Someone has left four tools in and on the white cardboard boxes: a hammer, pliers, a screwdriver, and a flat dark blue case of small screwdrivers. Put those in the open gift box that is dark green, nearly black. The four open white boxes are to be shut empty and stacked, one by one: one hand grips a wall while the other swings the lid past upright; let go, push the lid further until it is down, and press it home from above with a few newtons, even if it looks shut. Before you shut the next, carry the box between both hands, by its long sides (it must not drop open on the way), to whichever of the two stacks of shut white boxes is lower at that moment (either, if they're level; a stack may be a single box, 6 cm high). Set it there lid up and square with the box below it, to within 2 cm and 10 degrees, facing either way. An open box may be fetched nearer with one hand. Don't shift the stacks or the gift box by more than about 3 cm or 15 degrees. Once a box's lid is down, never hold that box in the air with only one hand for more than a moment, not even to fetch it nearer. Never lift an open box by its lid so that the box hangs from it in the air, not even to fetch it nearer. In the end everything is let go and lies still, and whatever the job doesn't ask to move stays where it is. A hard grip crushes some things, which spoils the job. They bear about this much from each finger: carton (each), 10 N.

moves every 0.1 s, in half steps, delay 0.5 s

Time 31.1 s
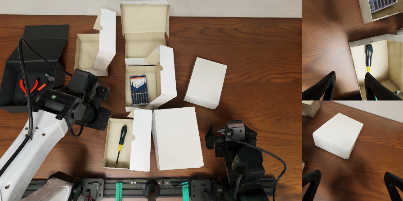C571 R569665286509548587596471506091 L468668286518598509596485475040

L489526488499490506500
L491518490501494504500
L491516490
L491514490
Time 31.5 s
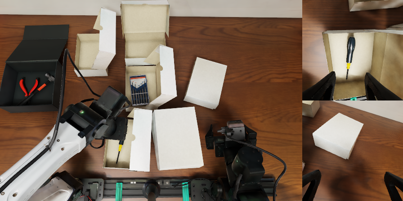C571 R569665286509548587596471506091 L476672281518598508598483490040

L491514490
L493508493
L496502498
hold
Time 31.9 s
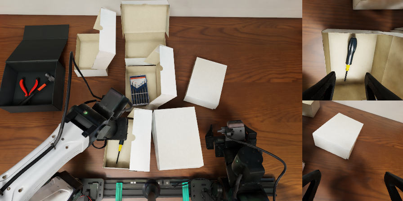C571 R569665286509548587596471506091 L476675281516598507599484496040

hold
hold
hold
hold
